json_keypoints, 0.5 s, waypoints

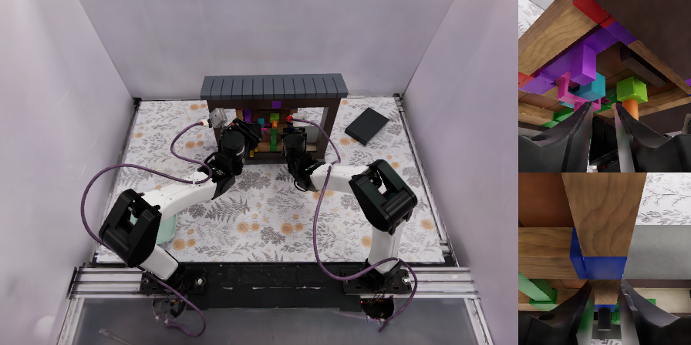R 457 -69 125, 97 2 -24, 2 -100 -1, 20. L 413 55 239, 98 -16 -12, -2 -68 74, 21. Camera -179 23 949, 51 2 -86, 0 -100 -2
{"right": {"points": [340.6, -71.2, 153.4, 456.7, -48.7, 124.7, 457.5, -88.7, 124.3]}, "left": {"points": [295.1, 74.5, 253.1, 412.2, 41.3, 253.9, 413.1, 69.1, 223.7]}}

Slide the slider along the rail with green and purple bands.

{"right": {"points": [340.6, -71.2, 153.4, 456.9, -58.7, 124.6, 457.2, -78.7, 124.4]}, "left": {"points": [288.2, 73.6, 250.1, 404.8, 39.1, 245.3, 404.9, 67.2, 216.3]}}
